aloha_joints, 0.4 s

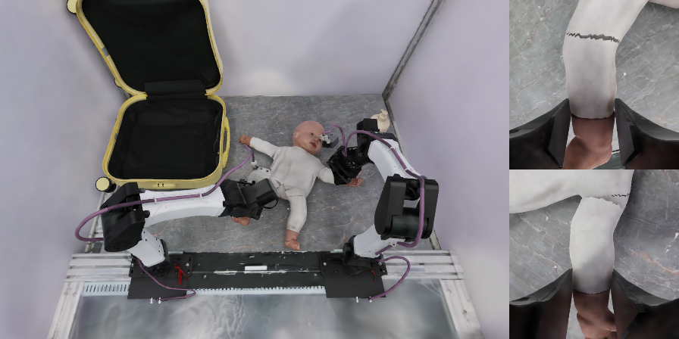R joints -7 88 62 -53 -23 -51, 281 -294 82, 20 37 -91, 75 -66 -10, 39. L joints -68 91 62 -40 -27 -40, 174 21 87, 54 -14 -83, -36 -93 -8, 44. Camera -181 -8 937, 50 1 -86, 0 -100 -1
[-1.191, 1.582, 1.084, -0.699, -0.470, -0.701, 0.50, -0.116, 1.539, 1.073, -0.928, -0.394, -0.896, 0.45]

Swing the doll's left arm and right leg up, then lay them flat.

[-1.142, 1.685, 1.365, -0.939, -0.419, -0.653, 0.33, 0.072, 1.724, 1.401, -1.165, -0.091, -0.763, 0.30]
